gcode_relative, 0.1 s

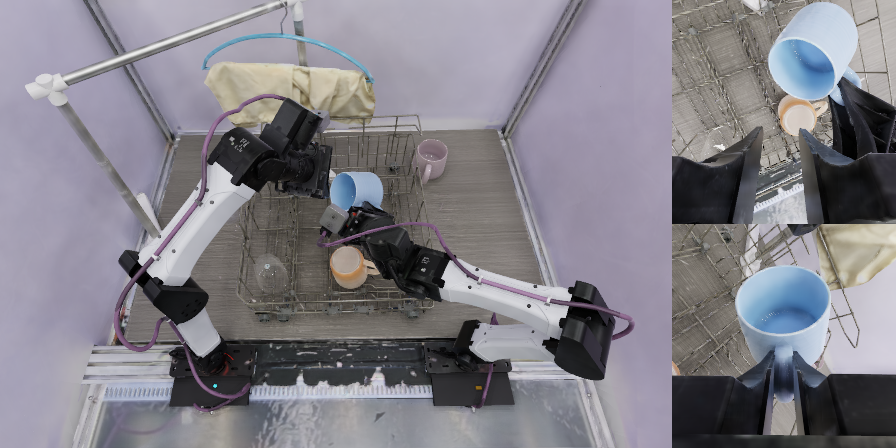R 280 -60 257, 88 39 -26, 43 -47 77, 16. L 285 37 328, 50 -35 -79, -34 -92 19, 36. Camera -161 -8 953, 50 1 -87, -1 -100 -2

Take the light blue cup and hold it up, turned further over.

T1 G91 G1 X0.0 Y0.0 Z0.0 A0.2 B0.0 C-0.1 S0.0
T2 G91 G1 X0.0 Y0.0 Z0.0 A0.0 B-0.1 C0.1 S34.8
